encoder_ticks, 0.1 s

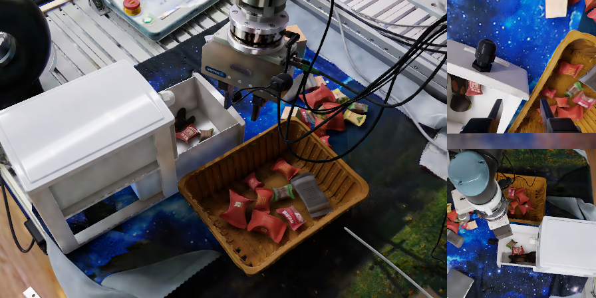R joints -15 -84 97 -97 -83 57, 517 22 124, -5 15 -99, -95 -30 0, 48. Camera 123 411 724, 46 -40 -79, -65 -76 1
1875,1090,3150,941,1106,2693,48

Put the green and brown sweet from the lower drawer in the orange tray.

1685,1219,3071,1047,1354,2692,48
